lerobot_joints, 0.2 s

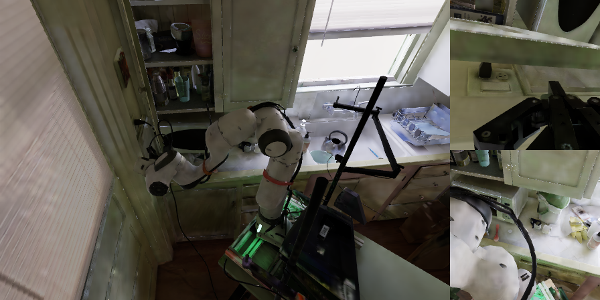R joints 10 -4 34 -129 -83 114 22, 550 240 382, 83 -47 -31, -35 0 -94, 0. Camera -270 655 1197, 48 -55 -69, -76 -65 0
{"j1.pos": 10.1, "j2.pos": -4.3, "j3.pos": 33.7, "j4.pos": -129.2, "j5.pos": -83.3, "j6.pos": 114.5, "j7.pos": 22.4, "grip.pos": 0}

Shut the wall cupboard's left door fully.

{"j1.pos": 9.0, "j2.pos": -11.0, "j3.pos": 31.4, "j4.pos": -135.3, "j5.pos": -78.3, "j6.pos": 114.5, "j7.pos": 23.5, "grip.pos": 0}
